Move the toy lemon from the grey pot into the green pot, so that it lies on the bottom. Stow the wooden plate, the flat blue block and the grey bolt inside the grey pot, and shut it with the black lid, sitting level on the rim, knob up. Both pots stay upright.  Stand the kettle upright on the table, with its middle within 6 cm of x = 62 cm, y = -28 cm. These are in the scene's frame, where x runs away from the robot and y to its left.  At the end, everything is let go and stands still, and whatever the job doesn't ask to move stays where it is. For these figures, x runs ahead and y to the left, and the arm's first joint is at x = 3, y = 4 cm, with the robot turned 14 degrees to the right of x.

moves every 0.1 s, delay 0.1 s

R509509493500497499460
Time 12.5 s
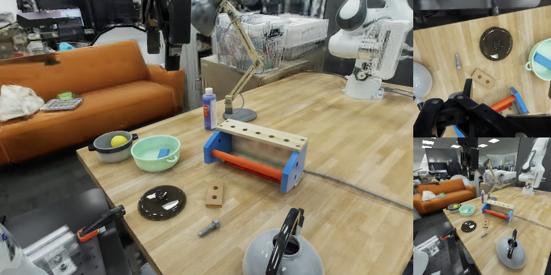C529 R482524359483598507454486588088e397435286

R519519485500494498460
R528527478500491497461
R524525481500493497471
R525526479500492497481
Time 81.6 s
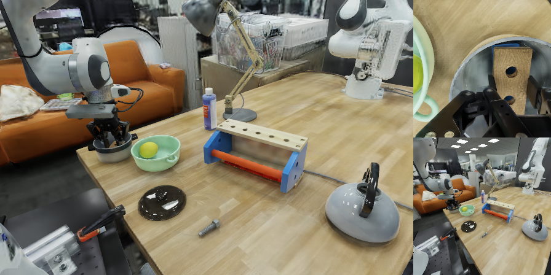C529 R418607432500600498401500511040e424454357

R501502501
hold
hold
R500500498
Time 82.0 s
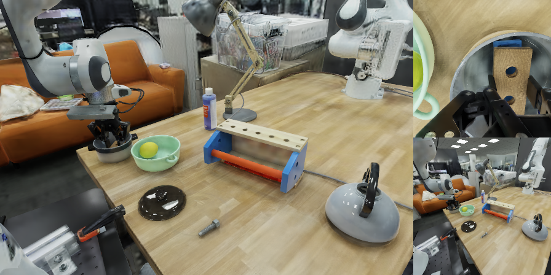C529 R418607433500600500401500511040e424455358

R500500498
R500500498
R500500498
R500500498
R500500498
R500500498
R500500498500500500514
R500499498500500500513
R500499498500500500513
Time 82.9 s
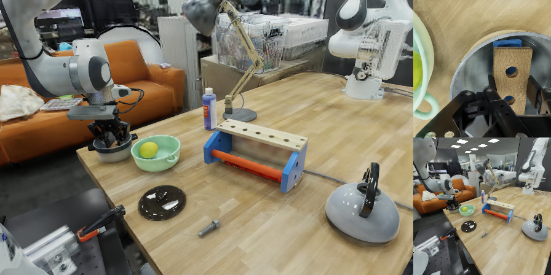C529 R418607433500600500401500511043e424455358

R500499499500500500506
R500482501
R500467502
R509454493500503500500
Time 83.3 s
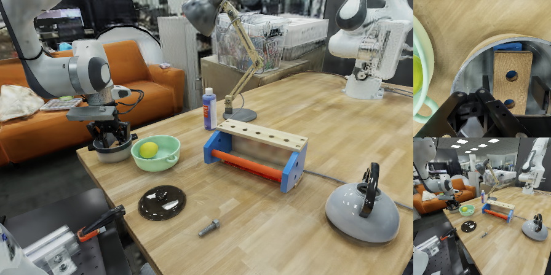C529 R418607432500600500401500511053e424454357

R516446480499506500500
R525452467498509500500
R531462459498511501500
R534471455498512501500
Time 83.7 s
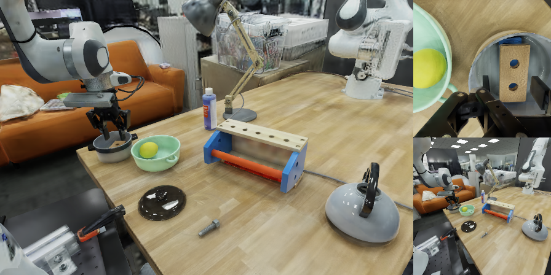C529 R422595430500600502402500517053e424447349

R535481454498512501481
R534486455498510500481
R534489458499509500485
R523491471500506501495
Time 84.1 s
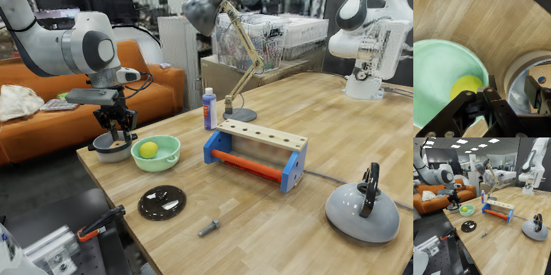C529 R433591418501600500404501529037e426441340

R523493472500506501500
R525494472501506501500
R530496468501506500500
R524495475501504500500
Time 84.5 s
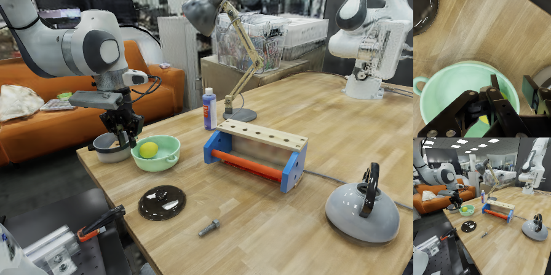C529 R440591408500600499407501536034e427438334

R525495474501505500500
R526495473501506501500
R531496469501508501500
R525495476501506500500
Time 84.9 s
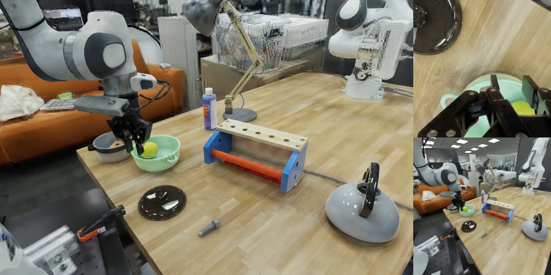C529 R448592400500600499409501542034e428437331

R526496475501506500500
R526496474501507500500
R530496470501508500500
R524496477502505500500
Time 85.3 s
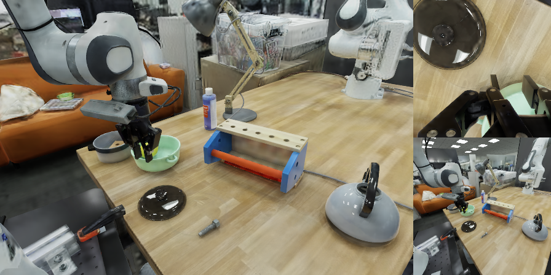C529 R456592391500600499413501550034e430436328

R526496476502506500500
R527497474502506500500
R532498470501508500500
R525497477501506500500
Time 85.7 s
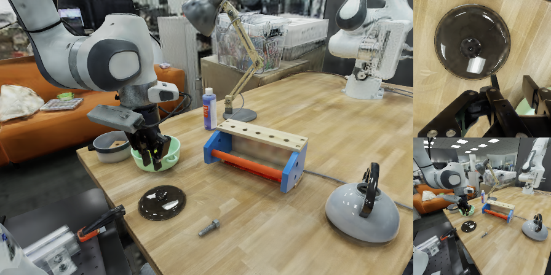C529 R463593383500600499417501556034e431435325

R526499477501506500500
R527500476501506500500
R532502471501508500500
R526501478501506500500
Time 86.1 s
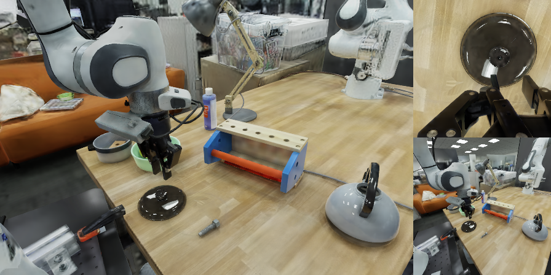C529 R471594375500600499422501562034e433435323

R527503477501506500500
R528505476501506500500
R532508472501508500500
R526507478501506500500
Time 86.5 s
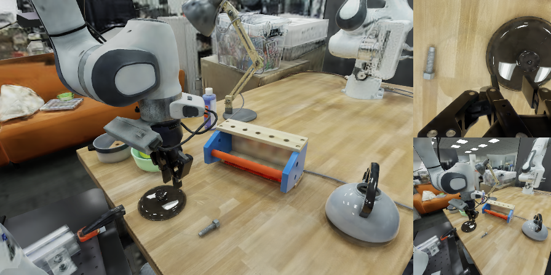C529 R478595367500600499427500568034e436435322

R528510477500506500500
R530512476500506500500
R532513474500507500500
R528512479500505500500
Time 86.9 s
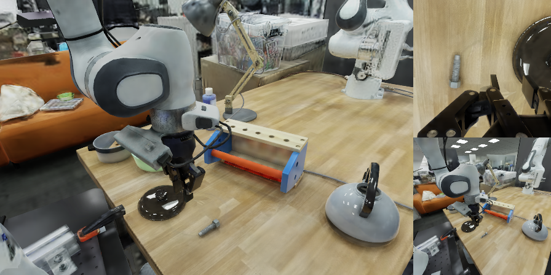C529 R485597358500600500433500574034e439436322

R526511482500505500500
R524510487500504500500
R523509490500504500500
R522509492
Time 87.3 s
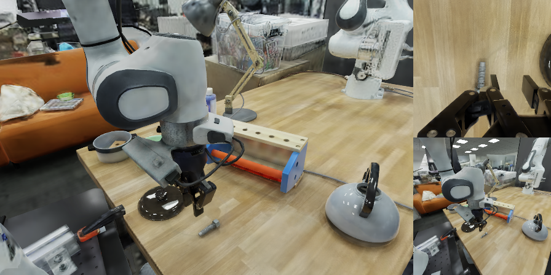C529 R490600351500600500438501578034e443437323

R520508495501502500500
R518508497
R516507498501501501500
R515506499500501501500
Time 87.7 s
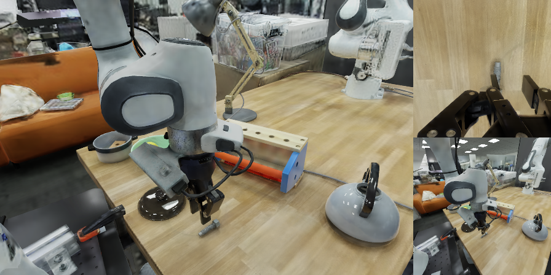C529 R494601347501600500440501580034e446438323

R514506500
R514506500500501501500
R512505501
R511504502
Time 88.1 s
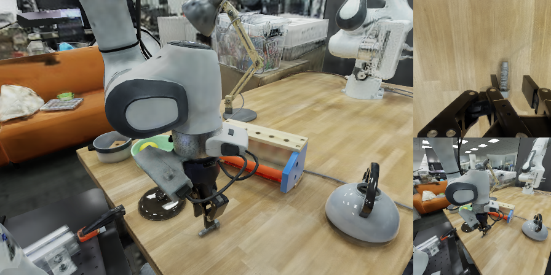C529 R496602346500600499441501581034e447439323

R509503504
R508503504
R508503504
R507503504
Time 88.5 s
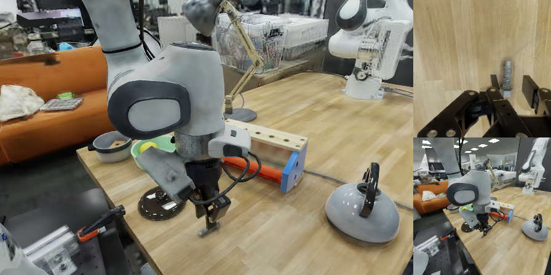C529 R497603345500600499442501581034e448439324

R504502503
R501502502
R498500502
R497499501
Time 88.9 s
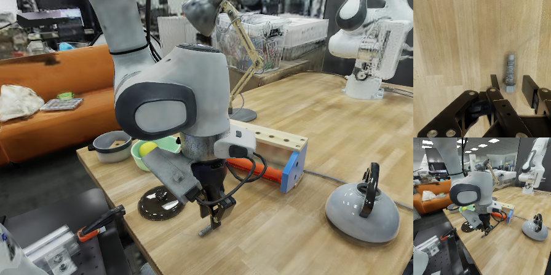C529 R499604346500600500441500581034e450440324

R498498500
R498498500
R499498500
R499498500
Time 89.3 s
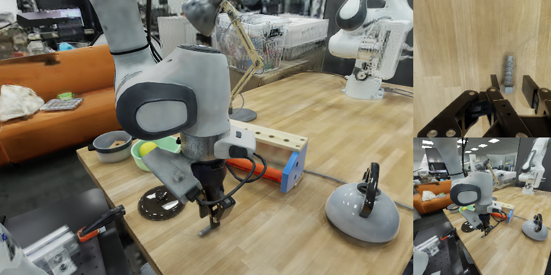C529 R498604346500600499441500581034e450440325

R500498500
R500498500
R500498500
R500504501501501499500
R499509502
R500513502500501499500
R501516501
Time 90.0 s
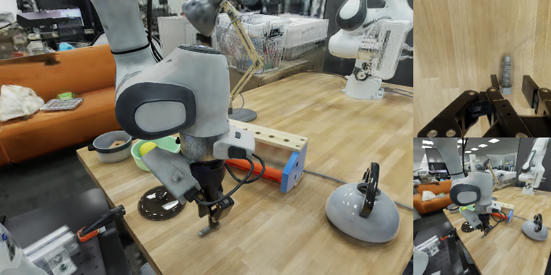C529 R497604347499600500442499582034e451441325

R503518500
R505519500
R505519500
R506518500
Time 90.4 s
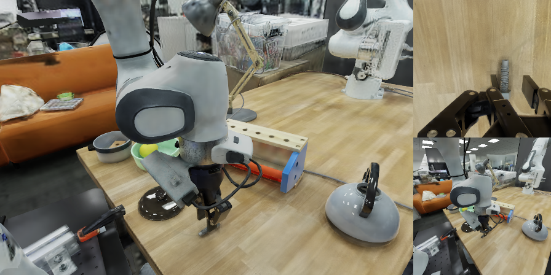C529 R497607347498600500443499582034e453442326

R505516500
R505513500
R505510499
R505508499
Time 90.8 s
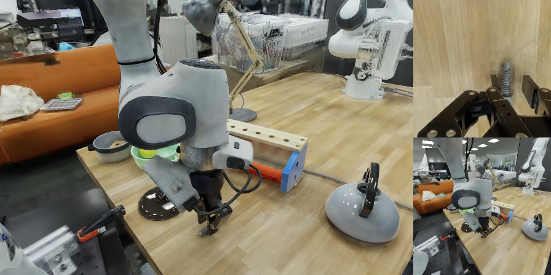C529 R497609347498600500443499582034e455444328

R505507499
R504506500
R504506500
R503506500
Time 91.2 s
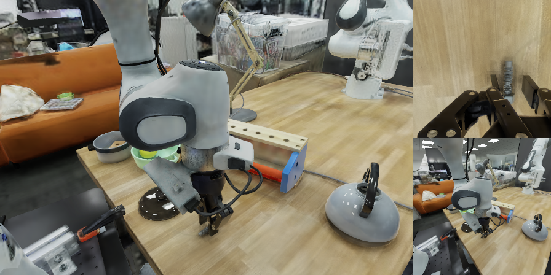C529 R497610347499600500443499582034e456444328

R502505499
R501503499
hold
hold
